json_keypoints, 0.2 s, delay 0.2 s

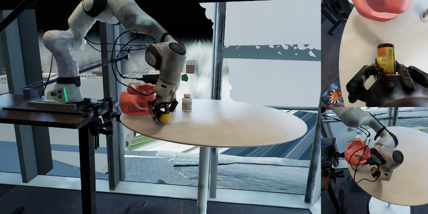R 560 -214 24, -25 40 -88, 83 55 1, 49. Camera 728 -1220 289, -16 97 -21, 99 16 0
{"arm": {"points": [590.5, -261.9, 130.1, 531.1, -233.5, 23.9, 588.7, -195.2, 24.5]}}

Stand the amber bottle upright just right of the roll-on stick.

{"arm": {"points": [583.2, -268.2, 180.7, 551.2, -227.3, 71.6, 566.0, -203.3, 80.2]}}
